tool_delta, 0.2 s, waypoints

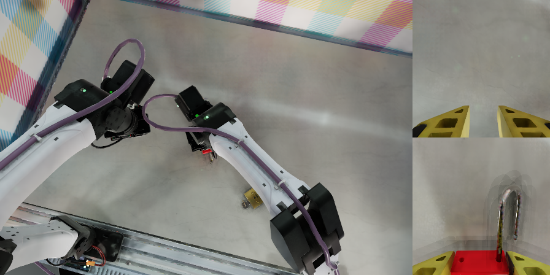R 2 723 197, -5 99 15, 96 0 29, 38. L -177 623 200, -5 98 20, 98 1 19, 20. Camera 748, 1 96 27, 100 -1 0

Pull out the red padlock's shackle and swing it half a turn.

R497501502499497499462 L500500500500500500501
